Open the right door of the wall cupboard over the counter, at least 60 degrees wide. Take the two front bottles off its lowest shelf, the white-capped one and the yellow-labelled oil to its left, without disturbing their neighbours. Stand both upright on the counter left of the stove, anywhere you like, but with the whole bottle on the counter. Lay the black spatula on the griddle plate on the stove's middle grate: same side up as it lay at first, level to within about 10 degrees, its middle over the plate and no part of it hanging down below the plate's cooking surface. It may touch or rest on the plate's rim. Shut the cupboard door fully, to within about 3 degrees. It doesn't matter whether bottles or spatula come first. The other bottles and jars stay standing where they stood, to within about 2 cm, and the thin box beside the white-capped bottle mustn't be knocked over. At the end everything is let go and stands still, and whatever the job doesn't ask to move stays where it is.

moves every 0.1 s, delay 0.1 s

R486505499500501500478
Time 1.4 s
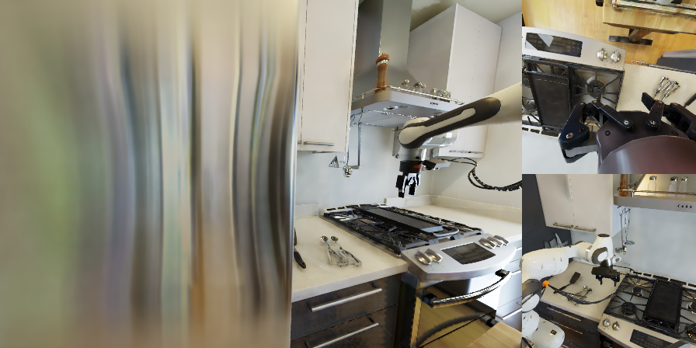C505 R674542438504600506410506457088e671468313

R472510498500502500478
R458514497500503500481
R463513498500503501491
R461514498500504501500
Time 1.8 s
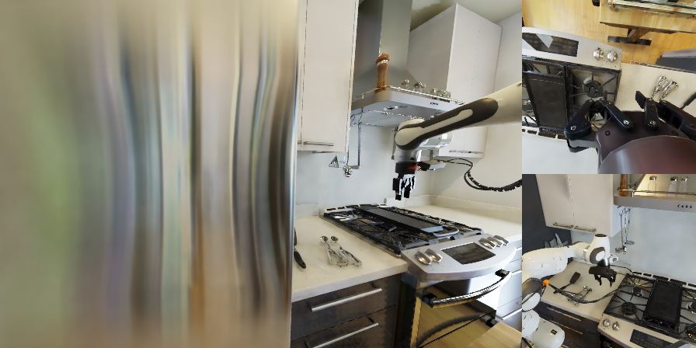C505 R668544437505600505409506458066e671468313

R461515499501504502500
R456516498501505502500
R465513499501504502500
R463514498501504502500
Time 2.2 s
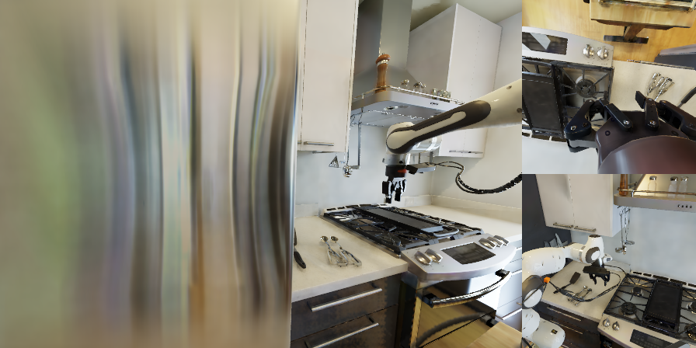C505 R657548436505600504408506460066e669467314

R461514499501504502500
R456516498500505503500
R464513499500504502500
R463514499500504502500
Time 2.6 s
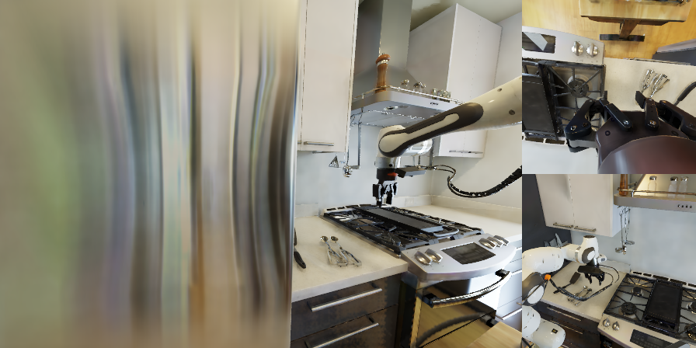C505 R646552435505600503407506463066e668467315

R461515499501505502500
R455516498501505502500
R463513498500504502500
R462514498500504502500
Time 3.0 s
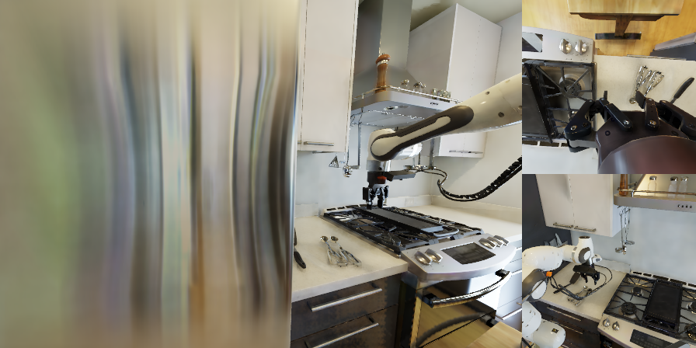C505 R635555434504600503406505466066e666467318

R461514499500504502500
R456516499500505502500
R464513500500504502500
R461513500500504502500
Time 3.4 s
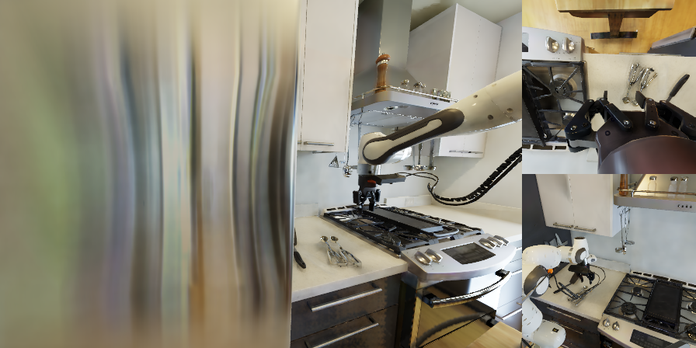C505 R624560433504600503405505468066e664467321

R459512501500505502500
R454513501500505503500
R462510501500504502500
R461511502499504502500
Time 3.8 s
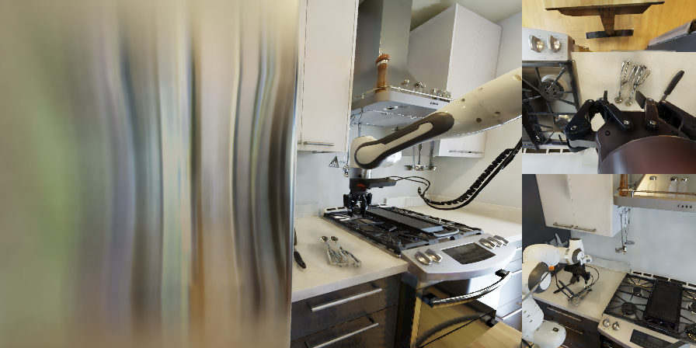C505 R613564432504600503404504471066e661467325

R459511502499505502500
R453513502499505502500
R461510502500504502500
R459512502499504502500
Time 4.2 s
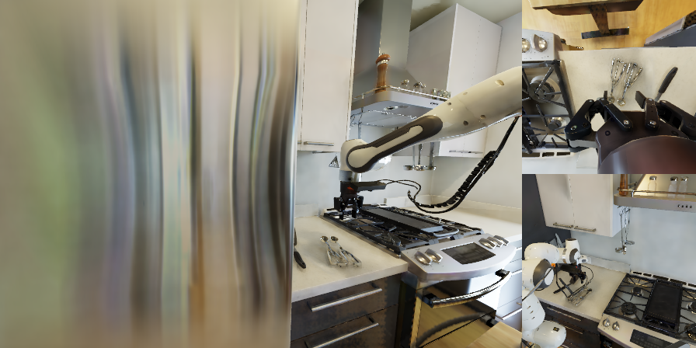C505 R602567431504600502404504474066e658467329

R457512502499505502500
R452513501499505502500
R460511502499504502500
R459512501499504502500
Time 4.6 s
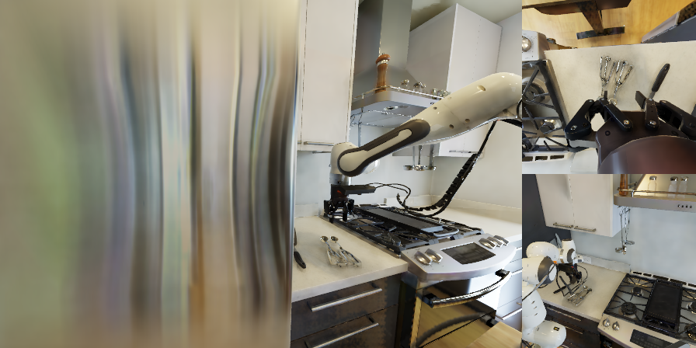C505 R591571430503600501403504477066e654468334

R458513502499505502500
R453514502500505502500
R461511502500504502500
R460512502500504502500
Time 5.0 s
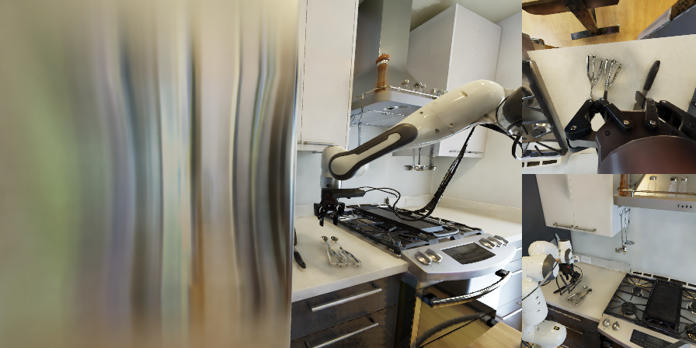C505 R580575429502600501402502480066e650469340

R459513503500504501500
R455515503500505501500
R463513503500504500500
R463518504500503500500
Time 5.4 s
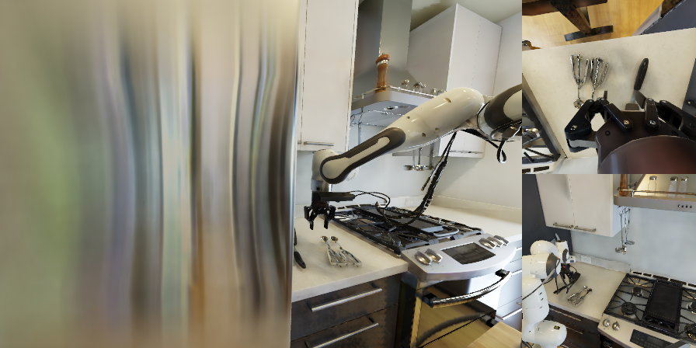C505 R569579428501600500401500483066e645472345

R464522505
R463524505501503500500
R469521505
R474522505
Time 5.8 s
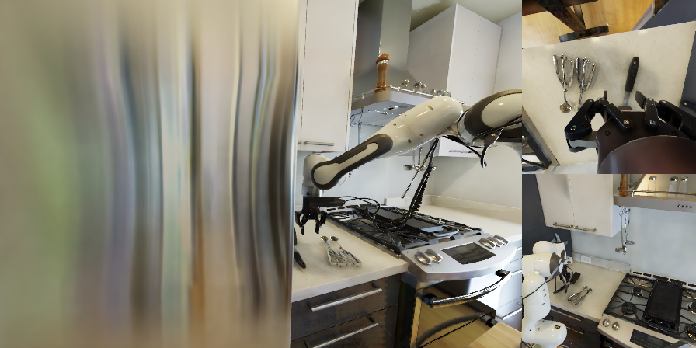C505 R559585427500600499401500485066e640475350

R480521506
R484520507
R487517506
R489514505
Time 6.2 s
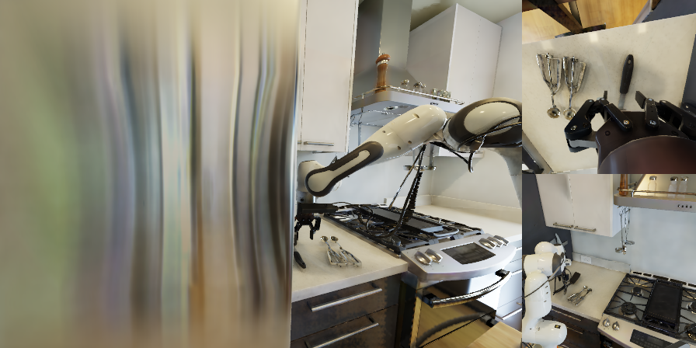C505 R554591427500600498401500486066e636478355

R490511505
R491509505
R492509504
R492509504
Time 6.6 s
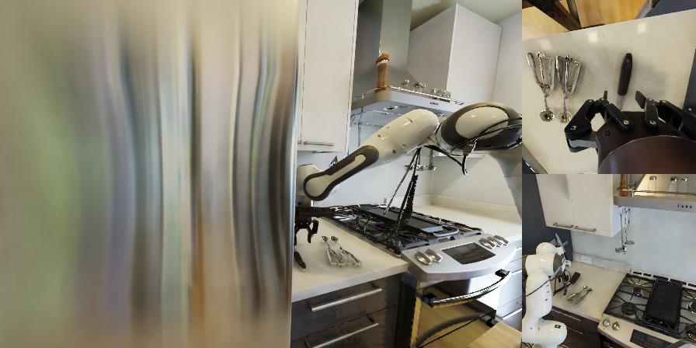C505 R552595427500600498401500486066e634480357

R492509504
R493506504
R495504505
R496501505
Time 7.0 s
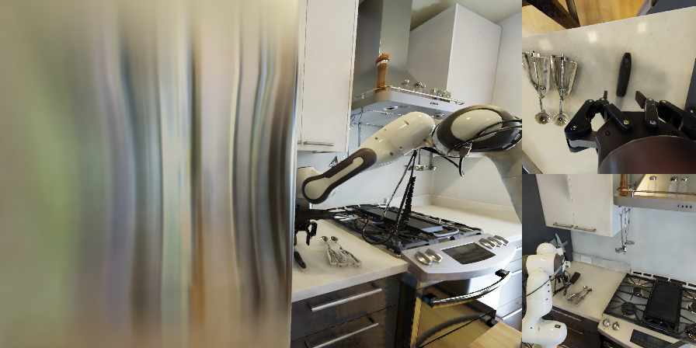C505 R550597427500600498401500486066e633481358

R497500505
R498500505
R498500504
R498501503
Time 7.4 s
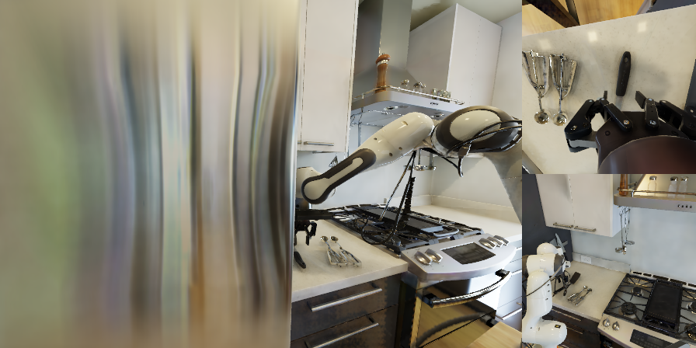C505 R550597428500600499401500486066e633481358

R498501502
hold
hold
hold
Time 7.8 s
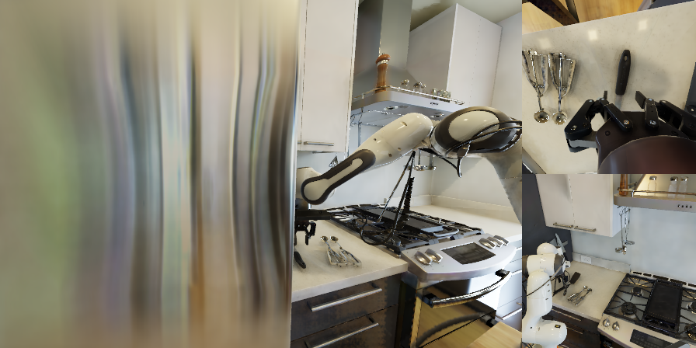C505 R549598428500600500401500486066e632481359

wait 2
R500510498500501500500
R499518498500503500500
R498525497500503500500
R499521497
R500519497500502500500
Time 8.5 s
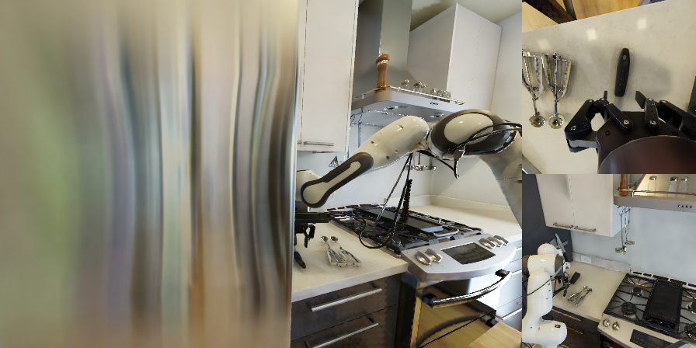C505 R548602428500600500401500489066e631483360

R502515497
R502513497500502500500
R503512497
R504511497500502499500
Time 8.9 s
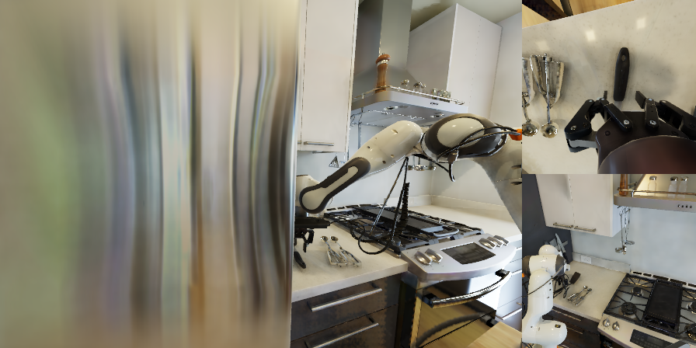C505 R547606428500600499400500490066e629485362

R504511498
R504511498
R504509499501502500500
R504507499
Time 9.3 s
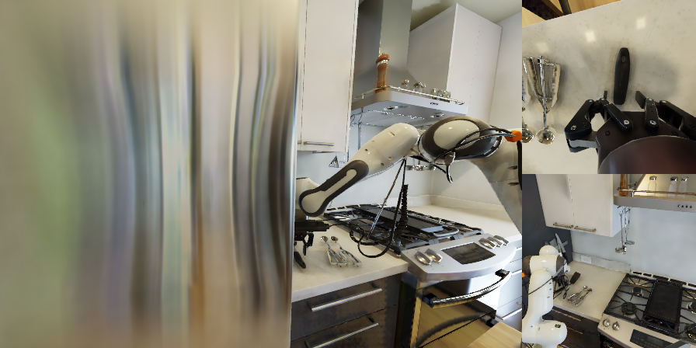C505 R547609427500600499400500492066e628486363

R505504499
R505502498
R506501498
R506500498
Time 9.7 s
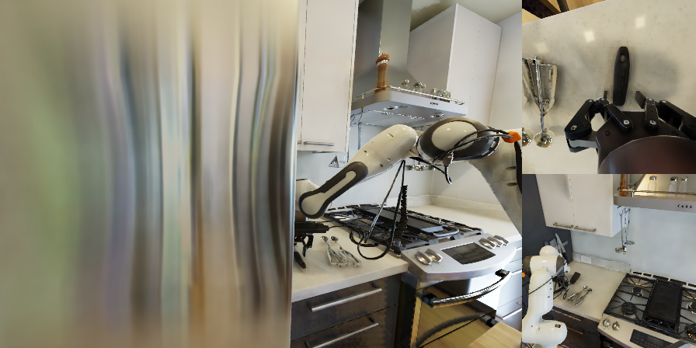C505 R546611427500600499400500493066e628486363

R506500498
R505499498
R503497498
R502496499
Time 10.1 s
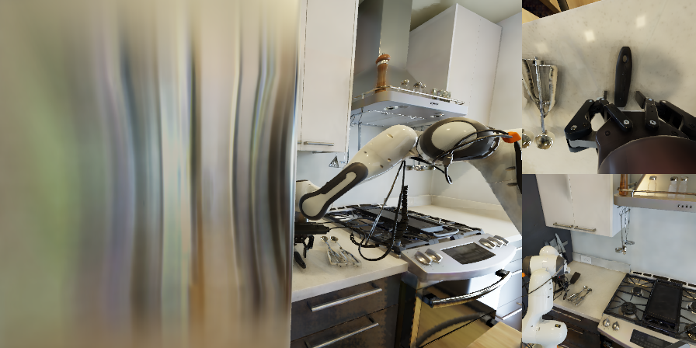C505 R547612427500600500400500493066e628486363

R502496499
R501497499
R501498499
hold
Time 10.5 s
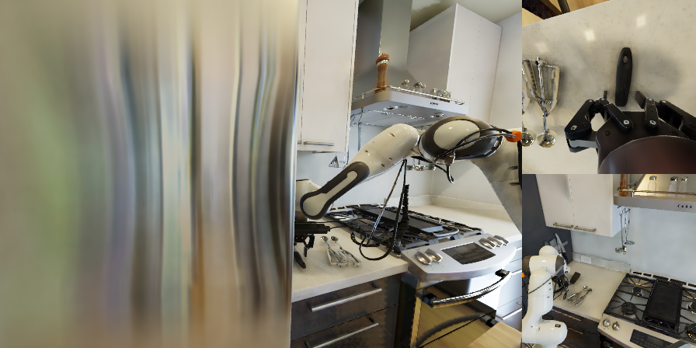C505 R548611427500600500400500493066e628486362

hold
hold
hold
R500501500499500499460
R500501500500500499460
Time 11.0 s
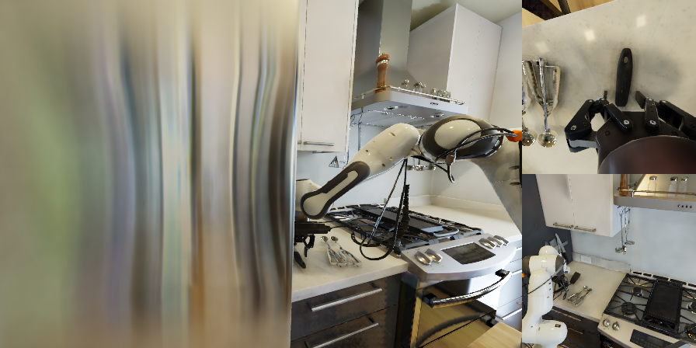C505 R548611427500600500400500493065e628485362

R500501500500500500460
R500501500499500500460
R500501500499500500460
R500501500499500500469
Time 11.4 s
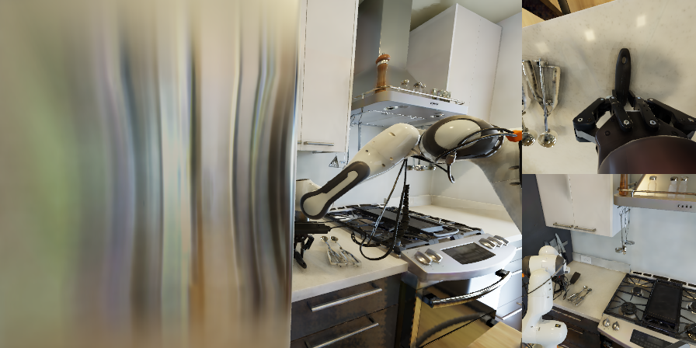C505 R548611427500600500400500493032e628485362

R500501500499500500469
R500501500499500500469
hold
hold
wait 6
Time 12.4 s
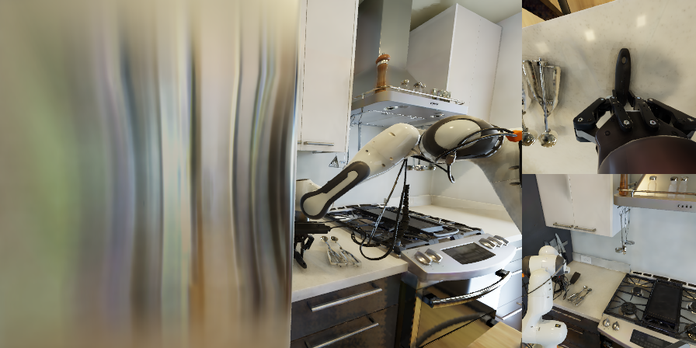C505 R548611427500600500400500493031e628485362

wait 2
R498501500
R498501500
R502477502
R506453503
R520437509
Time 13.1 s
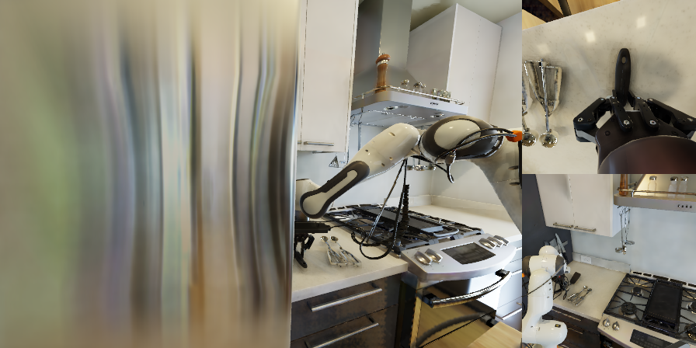C505 R549610427501600498400501493031e629485362

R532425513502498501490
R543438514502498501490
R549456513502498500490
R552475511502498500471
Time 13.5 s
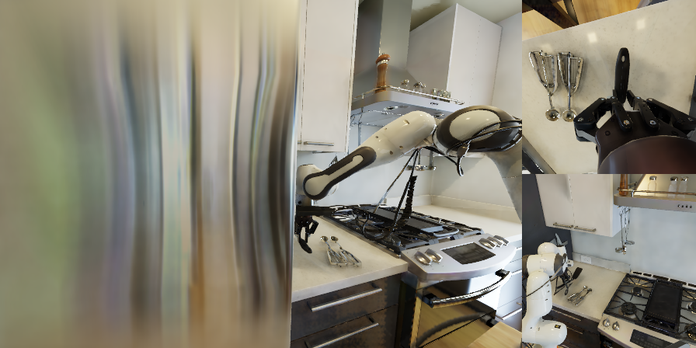C505 R556593433500600498400500492026e635480358

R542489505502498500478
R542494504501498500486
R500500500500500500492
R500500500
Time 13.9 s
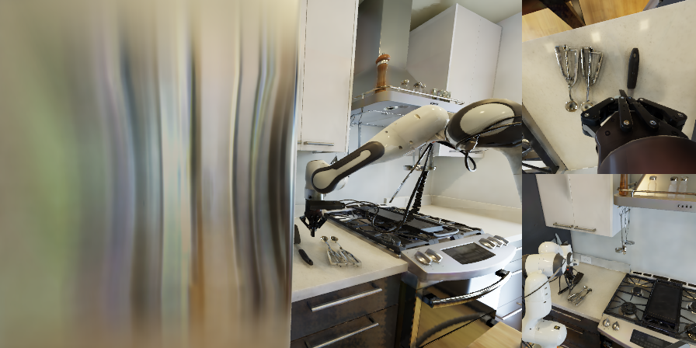C505 R567590437501600498400501491000e640477355

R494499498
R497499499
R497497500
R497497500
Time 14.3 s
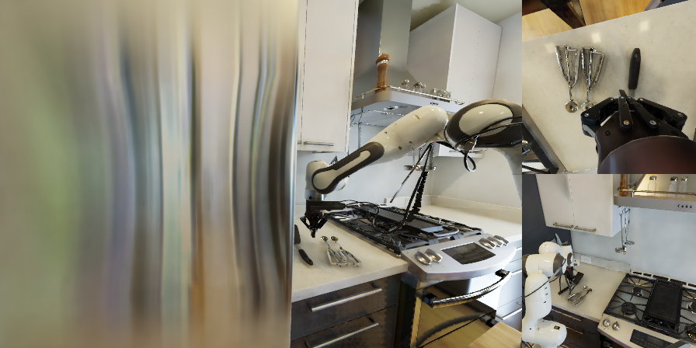C505 R567591437501600497400501491000e640477356

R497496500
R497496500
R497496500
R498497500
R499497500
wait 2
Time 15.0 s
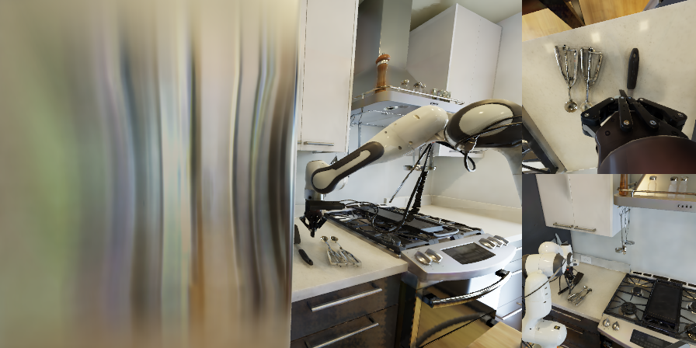C505 R567590437501600497400501491000e639477356

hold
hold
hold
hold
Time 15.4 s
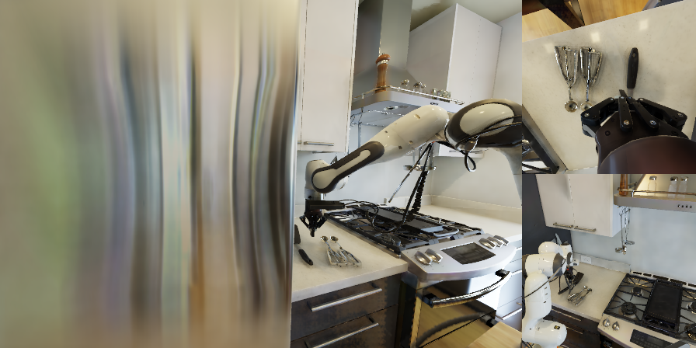C505 R567590437501600498400501492000e639477355

hold
R501502499
R501502499
R493508496500499500540
R485514493501498500540
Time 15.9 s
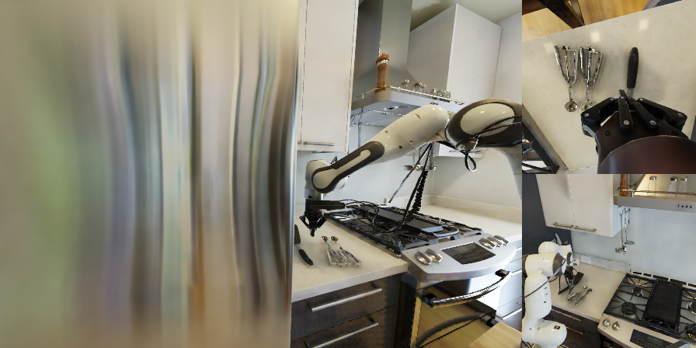C505 R566590437501600498400500491002e639477355

R478519491501498500540
R474524491501497499540
R475530494501497499540
R478534497502498499534
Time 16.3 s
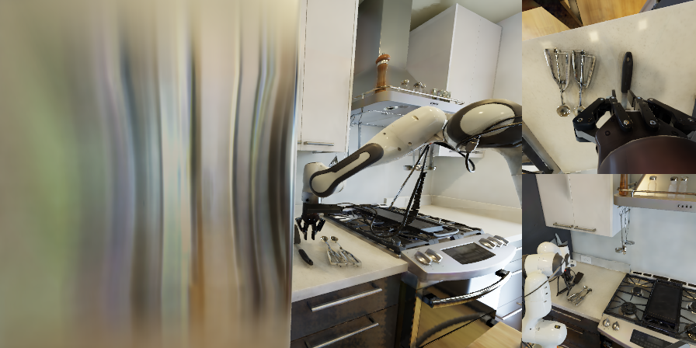C505 R561593433500600499401500490037e637478355

R484535501502498499524
R489534503501499499514
R493530504501499499505
R496521505
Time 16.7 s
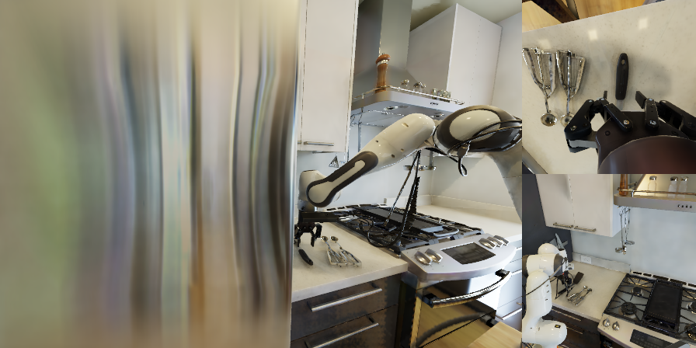C505 R557602431500600499401500489067e634480358

R497517506
R498515505
R498515505
R499516505
